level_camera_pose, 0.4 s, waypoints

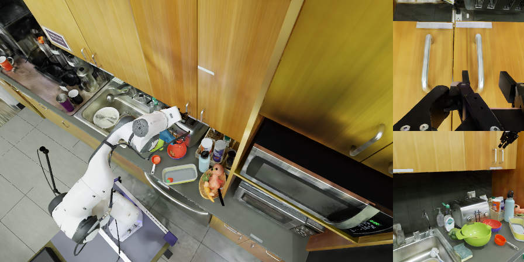R -73 950 654, 40 64 65, -85 0 53, 42. Camera 1566, 0 87 50, 100 0 0
R482737413540564565415500553042

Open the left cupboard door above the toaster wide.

R487749423540565565415500553038
